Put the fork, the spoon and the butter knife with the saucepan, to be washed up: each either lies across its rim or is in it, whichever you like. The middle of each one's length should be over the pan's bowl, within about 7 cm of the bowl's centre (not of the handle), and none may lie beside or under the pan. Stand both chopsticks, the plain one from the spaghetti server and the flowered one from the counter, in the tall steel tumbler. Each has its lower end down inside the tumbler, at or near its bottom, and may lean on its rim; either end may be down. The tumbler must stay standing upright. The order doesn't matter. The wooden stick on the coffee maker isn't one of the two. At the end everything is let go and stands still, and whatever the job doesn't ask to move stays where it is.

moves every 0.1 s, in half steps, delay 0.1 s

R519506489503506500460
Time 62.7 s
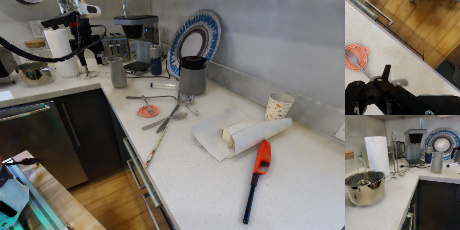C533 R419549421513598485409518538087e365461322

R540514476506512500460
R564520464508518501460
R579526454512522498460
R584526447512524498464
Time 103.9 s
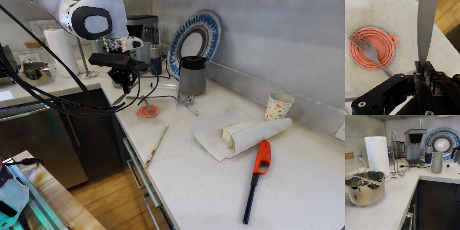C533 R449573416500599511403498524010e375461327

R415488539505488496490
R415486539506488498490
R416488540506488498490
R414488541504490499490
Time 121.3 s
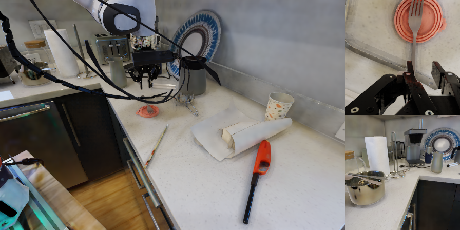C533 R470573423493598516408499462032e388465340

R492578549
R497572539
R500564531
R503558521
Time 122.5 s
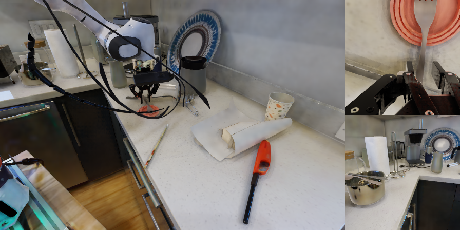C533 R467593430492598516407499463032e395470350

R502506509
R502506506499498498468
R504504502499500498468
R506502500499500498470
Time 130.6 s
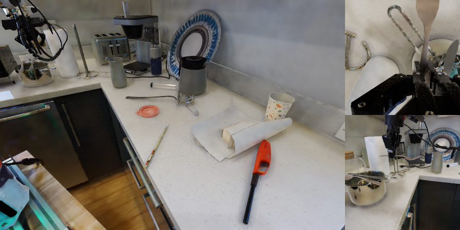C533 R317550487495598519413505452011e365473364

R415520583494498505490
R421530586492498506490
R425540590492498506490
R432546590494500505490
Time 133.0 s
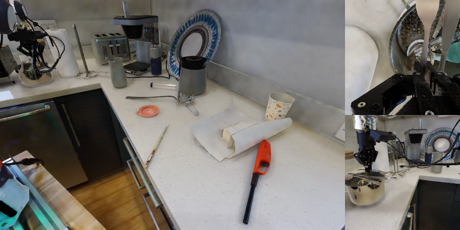C533 R298567506492599515414501450011e356496388

R499512508
R500506506
R498498504
R497498503
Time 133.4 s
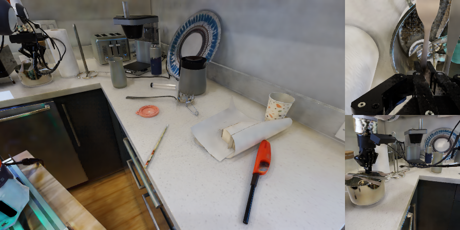C533 R298569507492599515413501450011e355497388

hold
hold
hold
hold
hold
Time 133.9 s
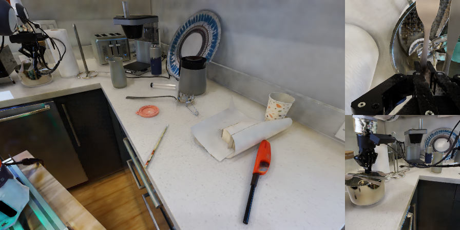C533 R297569507492598516413501450011e355497389

hold
hold
hold
R500500497498500501514
R500500497498500501513
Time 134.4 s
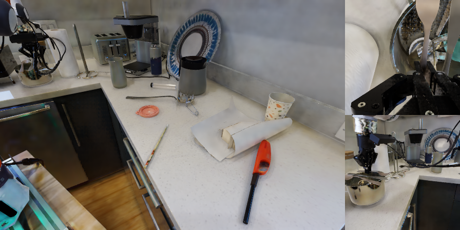C533 R297569507492598516413501450011e355498389

R500500497498500501513
R500500497498500501505
hold
hold
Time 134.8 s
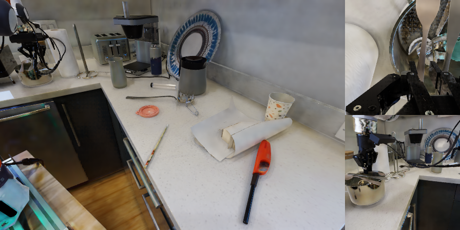C533 R297569507492598516413500450024e355498389

hold
R503500497
R503500497
R503500497
hold
R505476496
R505454496
R526448478499502498500
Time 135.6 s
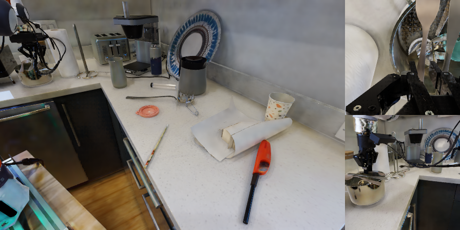C533 R297568507491598515413500451024e356497389

R543452458499504498500
R562464440499506498500
R577480421500506497500
R582488414500508497500
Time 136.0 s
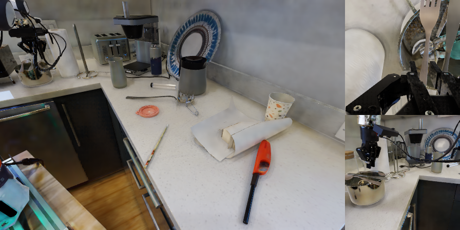C533 R303562505491599514412499453024e358493385

R584496410502508496500
R583498406502508496500
R580500406505508496500
R580502406505508496500
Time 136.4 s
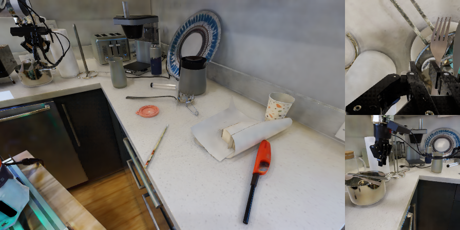C533 R315561495492599513409498458024e364481375

R581502407505508496500
R581502407505508496500
R581502410505508496500
R581502410506506495500
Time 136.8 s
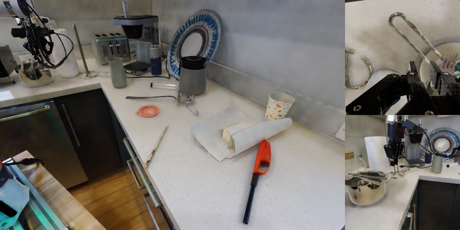C533 R327561485493599513407499463024e367473364

R581502413506506495500
R581502413506506495505
R584502413506508495505
R583502416506508495500
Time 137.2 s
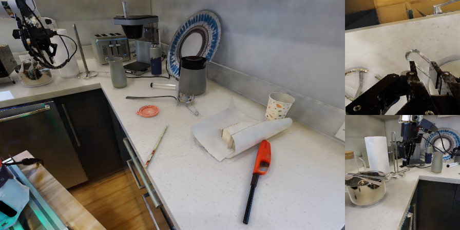C533 R337561475495599512405499468029e368467353

R583502416507508496500
R585502417507508496500
R585502417507508496500
R585502417506508495500
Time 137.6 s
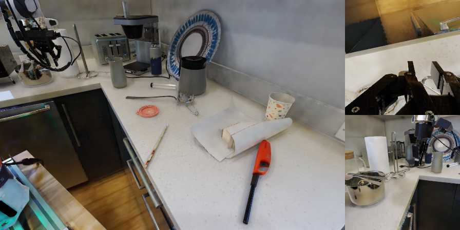C533 R347562466495599512404499472029e367464344

R583502419506508495500
R582504420506508495500
R582504420506508495500
R583504422506508495500
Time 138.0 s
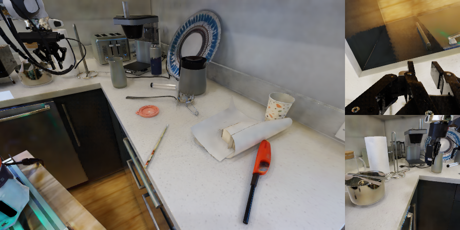C533 R359562456496599512403499477029e365462334

R581504423506506495500
R581504423506506495500
R581504423506508495500
R580506424506508495500
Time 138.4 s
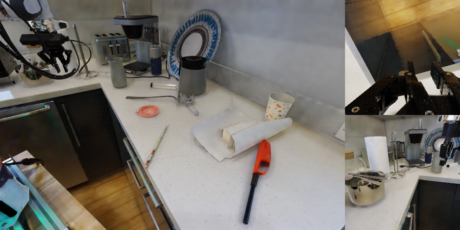C533 R371563446497599511402499482029e363461324

R580506424506508495500
R581506423506508495500
R580504424505508496500
R580504424505506496500
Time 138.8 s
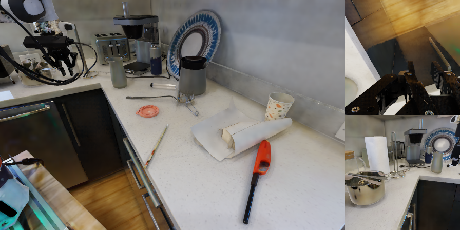C533 R383563436498599511401499487029e362461317

R580506424505506496500
R577506424505506496500
R577506421502508496500
R577506421502508496500
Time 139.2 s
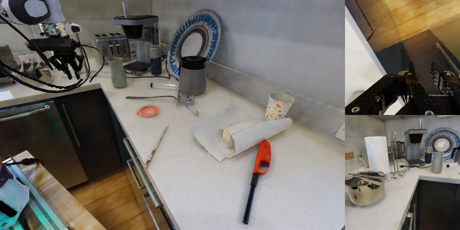C533 R393564428498599512400499491029e361462311

R577506421500506494500
R577506418499506496500
R579506417498506494500
R581506416496506493500
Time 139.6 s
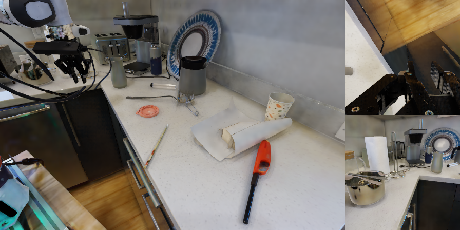C533 R403565419497599513400498496029e359463306

R582506417496506493500
R581506416496506493500
R579506417496504493500
R581506416496504493500
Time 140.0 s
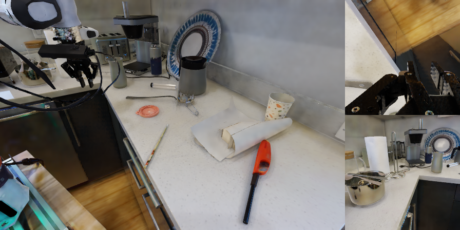C533 R416565408498599512400498502029e358464303

R579506417496504493500
R577506418495506494500
R577506418495506494500
R577508418495506494500
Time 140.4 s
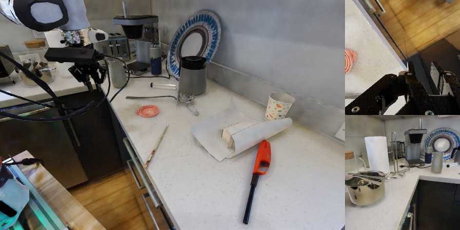C533 R426566400498599511400498506029e357464302

R577508418495504494500
R576508420493504495500
R576508420493504495500
R577508424490504495500
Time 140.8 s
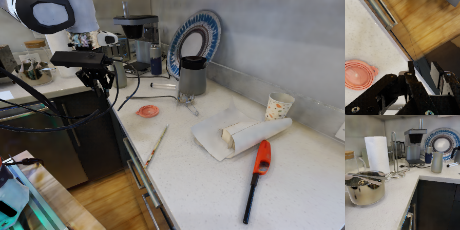C533 R437567390499599511401498510029e357464302

R577508421490504495500
R579508420490504495500
R579508420490504498500
R577508418490504498500
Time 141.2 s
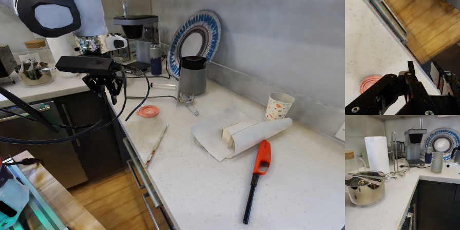C533 R447568379500600509401498514029e358464303

R579506417490504498500
R577506418490504498500
R577506418490504498500
R577506418489504496500
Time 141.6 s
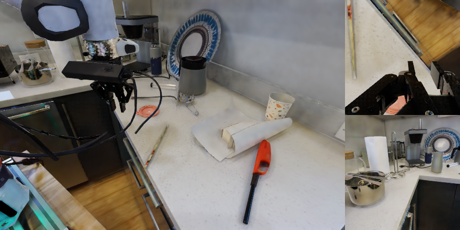C533 R457568369499600508402498519029e360463305

R577508418487504498500
R579508420487504498500
R579508420489504499500
R576508422489504499500
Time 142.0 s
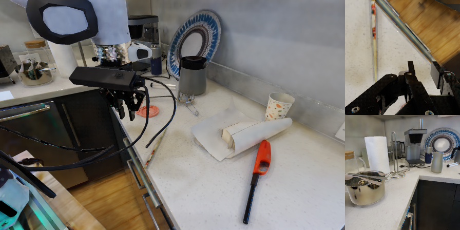C533 R468569357500600506403498524029e365462308

R559506439490502498500
R552504447490500498500
R545504454490498498500
R542502457490498498500
